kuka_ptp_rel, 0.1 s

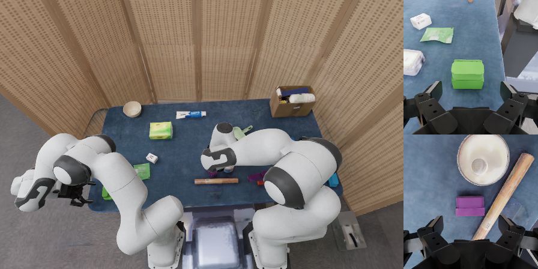R joints 0 2 35 -151 14 153 41, 344 6 106, -6 11 -99, -89 -45 0, 82. L joints 37 46 41 -104 -39 82 135, 197 637 77, 9 -78 -62, -99 -14 3, 85. Camera -141 46 1211, 52 2 -86, 0 -100 -2

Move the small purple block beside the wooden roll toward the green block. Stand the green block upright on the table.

L: PTP_REL {A1 0.03, A2 0.01, A3 -0.01, A4 -0.02, A5 0.00, A6 0.02, A7 0.33}
